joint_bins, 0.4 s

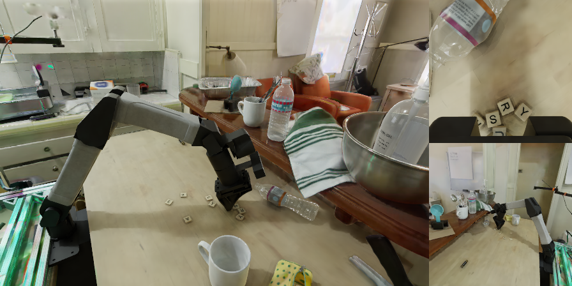R joints -24 123 102 -44 4 8, 434 -199 13, 35 -23 -91, -55 -84 0, 15. Camera 125 -590 488, 48 74 -47, 85 -53 3

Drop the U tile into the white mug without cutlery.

113 116 150 106 124 120 32
